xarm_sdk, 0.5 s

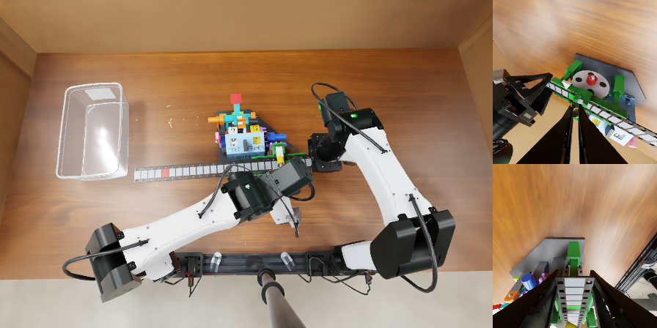R 270 -170 144, -2 16 -99, -100 -6 0, 44. L 213 -74 195, 42 -35 -83, -15 88 -45, 9. Camera 29 18 894, 30 0 -95, -1 -100 -1
right.set_servo_cartesian([270.2, -170.0, 144.1, 179.7, 9.3, -86.4])
right.set_gripper_position(381)
left.set_servo_cartesian([213.0, -74.5, 195.4, -151.6, 18.6, -160.2])
left.set_gripper_position(77)

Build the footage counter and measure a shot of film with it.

right.set_servo_cartesian([272.2, -170.9, 145.1, 179.5, 9.3, -86.3])
right.set_gripper_position(0)
left.set_servo_cartesian([204.2, -72.6, 161.3, -159.0, 19.3, -167.3])
left.set_gripper_position(56)
